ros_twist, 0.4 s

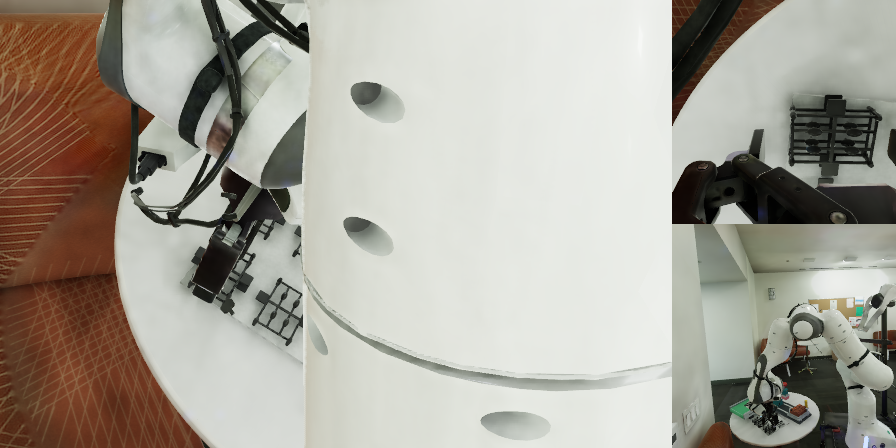R 458 -144 29, -2 -1 -100, 78 -62 -1, 88. Camera 0 197 702, 52 -50 -69, -30 -86 40

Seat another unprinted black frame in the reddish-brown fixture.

twist: {linear: {x: 0.001, y: 0.000, z: 0.000}, angular: {x: 0.00, y: 0.00, z: 0.01}}
gripper: {position: 0.088}
